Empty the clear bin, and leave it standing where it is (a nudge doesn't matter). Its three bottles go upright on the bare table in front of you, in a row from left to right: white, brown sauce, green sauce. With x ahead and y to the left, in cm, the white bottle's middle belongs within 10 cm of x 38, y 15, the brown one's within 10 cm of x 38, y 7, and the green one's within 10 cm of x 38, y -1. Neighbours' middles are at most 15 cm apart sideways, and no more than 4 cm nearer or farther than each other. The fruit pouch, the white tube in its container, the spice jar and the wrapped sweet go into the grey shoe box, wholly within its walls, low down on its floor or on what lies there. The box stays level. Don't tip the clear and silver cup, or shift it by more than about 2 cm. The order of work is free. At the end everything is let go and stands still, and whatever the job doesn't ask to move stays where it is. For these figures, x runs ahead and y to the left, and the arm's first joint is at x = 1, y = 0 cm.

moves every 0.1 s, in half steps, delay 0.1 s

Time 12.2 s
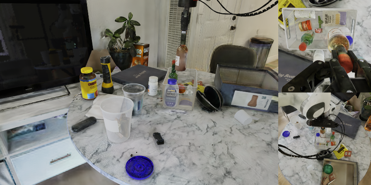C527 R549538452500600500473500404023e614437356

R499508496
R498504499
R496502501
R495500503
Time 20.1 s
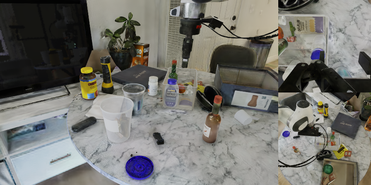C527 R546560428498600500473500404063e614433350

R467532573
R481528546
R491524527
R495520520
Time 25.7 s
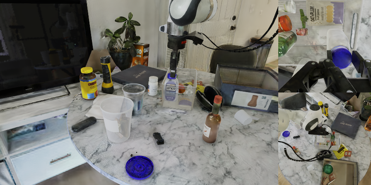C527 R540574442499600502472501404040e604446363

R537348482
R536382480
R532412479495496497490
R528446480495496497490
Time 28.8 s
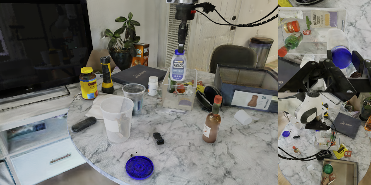C527 R546548441500600500473500404040e613435353

hold
R502502477
R502504454
R505506408
R508506366
R512502333
R518498315
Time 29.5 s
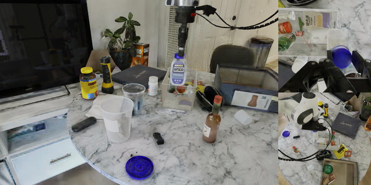C527 R544551431500600498474499404040e614433350

R527496309
R531496310
R536500313504504501490
R535506319504504501490
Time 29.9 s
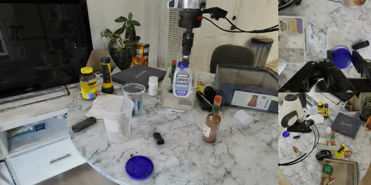C527 R544552406501600498474498403040e620427339

R534526328505504503490
R529546335505504503490
R525580359505504503490
R521608381504504501490
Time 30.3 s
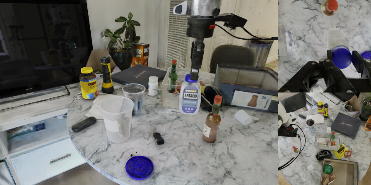C527 R545557382501600498474498403040e625424329

R519622416504504501490
R517628446
R514612474
R509594487
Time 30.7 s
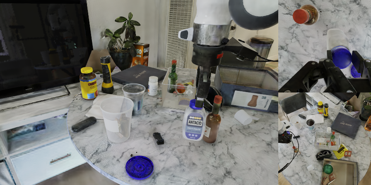C527 R547573369500600499473499404040e621426331

R504568493
R506546498
R506530500
R508518500
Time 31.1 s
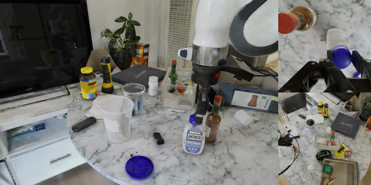C527 R547583367500600498473498404040e613429337

R510516499504500499527
R512516497504500499527
R512516497502500499527
R511514495502500499518
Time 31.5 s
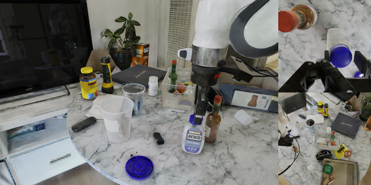C527 R547584368500600499473499404053e613429338

R511512495502500499509
R511508495
R511506495
R509504496
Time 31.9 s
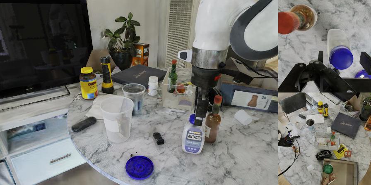C527 R547585368500600499473499404066e612430338

R507502494
R503500497
hold
hold
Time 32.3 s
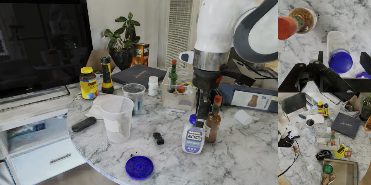C527 R548586367500600500473500404066e612430338

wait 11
R502474499
R502448499
R502398501
R508356498
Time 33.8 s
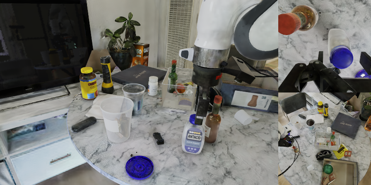C527 R547583368499600501472500404066e615429336

R508356539
R509372582
R509418630498498499480
R510462663493500498480
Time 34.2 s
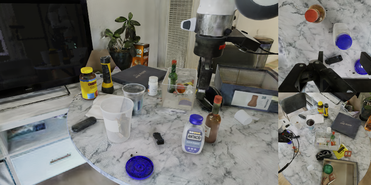C527 R547563375498600503472503404064e626424328

R506496680491500496484
R501514686490498494494
R491522688490496494500
R485524688490496494500
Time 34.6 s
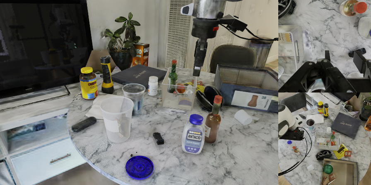C527 R551557401498600504471503404046e625425334

R483522688491496496500
R484520690491496496500
R484520690491496496500
R482520691489496499500
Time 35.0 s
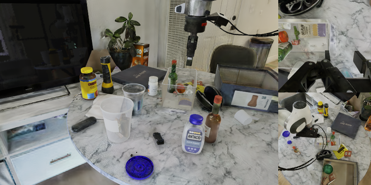C527 R552557429499600504471504404046e617431347

R480522691489496499500
R478524692490496501500
R476526678490496501500
R475528666488498501500
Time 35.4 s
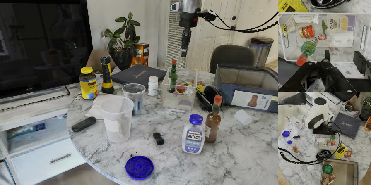C527 R553556456501600505471505404046e612441361

R474528631488498503500
R473528602488496503500
R473528563489496505500
R473526532489496505500
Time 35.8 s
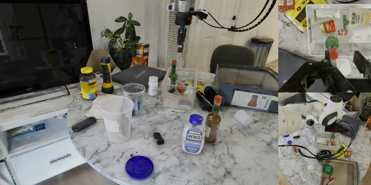C527 R553556475502600504471505404046e608453373

R476522512491496504500
R482520501491496504500
R485518498491496504500
R486518493489496505500
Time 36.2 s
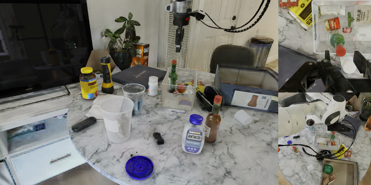C527 R551557478502600504471504404046e607457376

R487516497491496504500
R490512501495498503500
R495506503
hold
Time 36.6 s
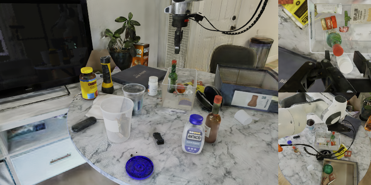C527 R550559478501600500473500404046e606459377

hold
R501496498
R501496498
R501498496
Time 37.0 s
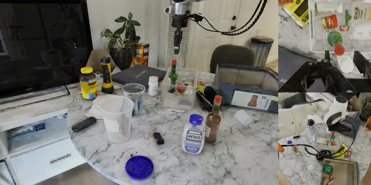C527 R549560478500600500473500404046e606460378

R501498496
R501498496
R503498497
R503498497
R503498497
R503498497
R503498497
R503498497
R503498497
R503498497
R503500497
R503500497
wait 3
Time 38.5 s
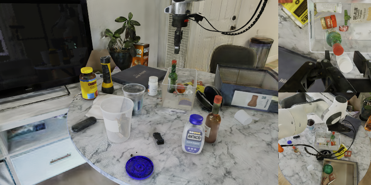C527 R549559478500600499473499404046e606460378

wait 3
R493522504
R485542506502502501500
R480572509
R473600515505502503500
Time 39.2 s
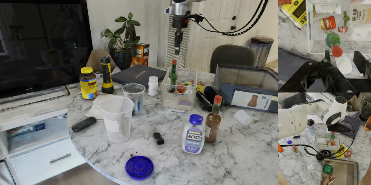C527 R550561477500600499473499404046e606460378

R473602515507502502500
R475596515507502502500
R477572514505502503500
R481550515505502503500
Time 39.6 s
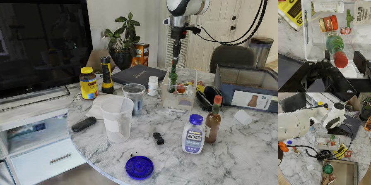C527 R549574477500600499472499404046e604465380

R481534515505502503500
R482524517505502503500
R481518515505502503460
R481516515505502503460
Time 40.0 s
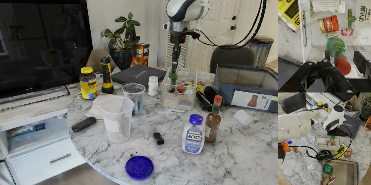C527 R549578477500600499472499404044e604467381

R482514517505502503460
R481514515505502503468
R481516515505502503477
R483514515505500503477
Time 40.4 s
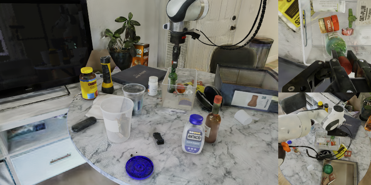C527 R549578477500600500472500404023e604467381

R483514513505500503477
R487516512
R488516509
R490516509
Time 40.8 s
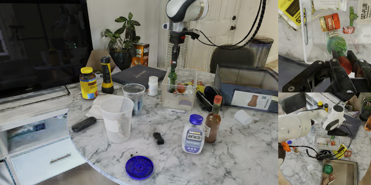C527 R548578478500600501472500404023e604467381

R490516509
R493496506500500500490
R497476503
R506438498
R513400495
R520358491
R529326486498500499490
R532324481
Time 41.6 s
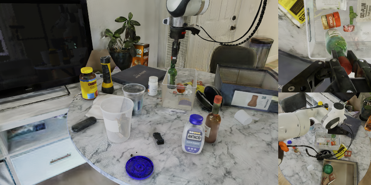C527 R548570479499600502471502404023e605464379

R536338478495500497490
R535374476495498497490
R533406477495498495490
R528442480495498495490
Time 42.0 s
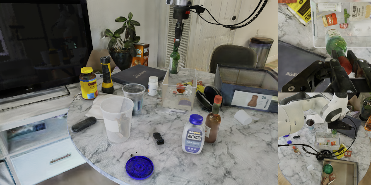C527 R549549478498600502471502404023e608455375

R525464483495498495490
R523476486495498497490
R522478488495498497490
R522478488
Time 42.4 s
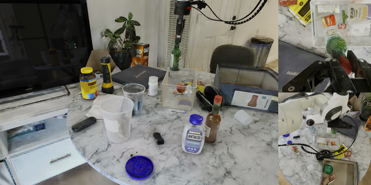C527 R550546478499600502470501404023e608454374

R521478486
R518476489
R513478493
R507484494
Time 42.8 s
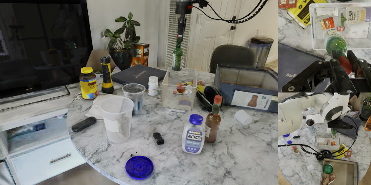C527 R552545477500600500470500404023e609453374

R503494495
R501502496
R499508498
R499508498
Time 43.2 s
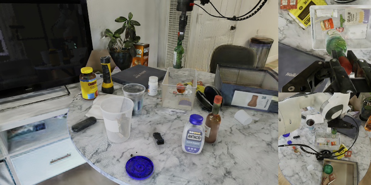C527 R553542476500600500471500404023e610452373

R498504501
R497502503
R497500503
R497500505
